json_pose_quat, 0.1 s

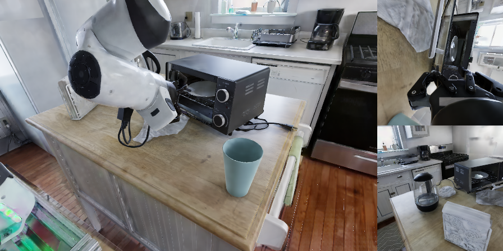R 458 -263 157, 87 2 -50, 50 4 87, 62. Camera -9 -562 415, 72 45 -53, 51 -86 -4
{"arm": {"position": [0.458, -0.263, 0.157], "rotation": [0.353, 0.596, 0.629, 0.354], "gripper": 0.062}}

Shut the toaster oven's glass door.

{"arm": {"position": [0.515, -0.275, 0.203], "rotation": [0.350, 0.604, 0.622, 0.355]}}
